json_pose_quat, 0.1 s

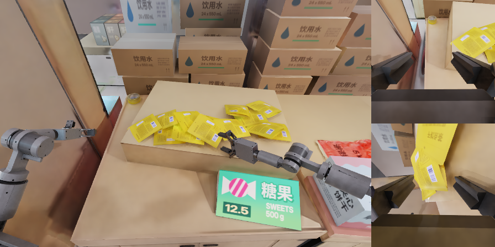R 724 -187 241, 71 59 -38, -30 -24 -92, 74. L 698 470 340, 74 -2 -67, -2 -100 1, 74. Base. Camera 103 -1 934, 74 0 -67, 0 -100 0
{"right": {"position": [0.724, -0.187, 0.241], "rotation": [0.504, -0.752, 0.355, -0.234], "gripper": 0.074}, "left": {"position": [0.698, 0.470, 0.340], "rotation": [0.007, 0.913, -0.005, 0.407], "gripper": 0.074}, "base": [0.000, 0.000, 0.000]}

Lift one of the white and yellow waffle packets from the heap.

{"right": {"position": [0.726, -0.187, 0.242]}}
